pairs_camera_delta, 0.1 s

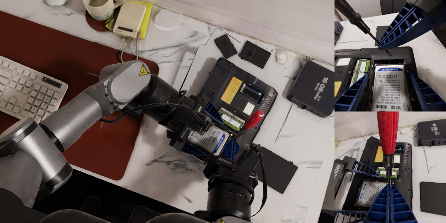R 153 79 985, 17 -62 77, 92 39 11, 3. L 106 62 1031, 71 50 49, -50 85 -14, 83. Camera 1075, 0 -17 -98

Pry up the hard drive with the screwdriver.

R: position x=-3 y=-10 z=+11 rotation rx=+1.5 ry=+6.9 rz=-6.0 grip=-3 | L: position x=+0 y=+2 z=+4 rotation rx=+0.3 ry=-0.4 rz=-0.2 grip=-1
